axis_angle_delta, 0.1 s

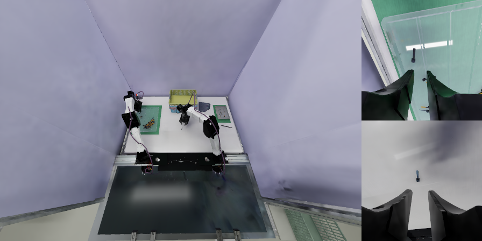R 330 -19 76, 18 -1 -98, -32 -95 -5, 29. L 505 461 55, 32 -3 -95, -12 -99 -1, 19. Camera -169 17 954, 52 -1 -85, -1 -100 1

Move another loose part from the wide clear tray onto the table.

right position: -0.2 0.4 -2.4; rotation: -0.79 0.51 -0.35 3.9; gripper: 3.0
left position: 0.1 0.6 0.2; rotation: -0.40 -0.46 -0.79 1.2; gripper: 1.8
